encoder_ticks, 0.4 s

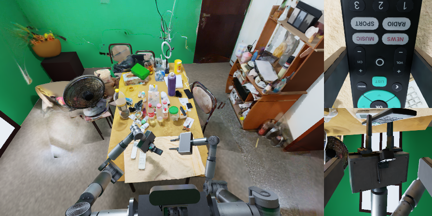R joints 128 -104 -77 -91 44 108 119, 465 -38 242, 20 86 -48, -98 21 -3, 60. L joints -133 -91 137 -91 -48 103 63, 497 107 132, -6 -35 -93, -83 54 -15, 43. Camera -63 36 1266, 66 -2 -75, -5 -100 -2
3508,861,1167,1009,2545,3276,3406,60,537,1014,3607,1017,1496,3218,2764,43

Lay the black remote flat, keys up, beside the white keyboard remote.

3508,861,1167,1009,2545,3276,3406,60,557,979,3647,1067,1579,3244,3019,30
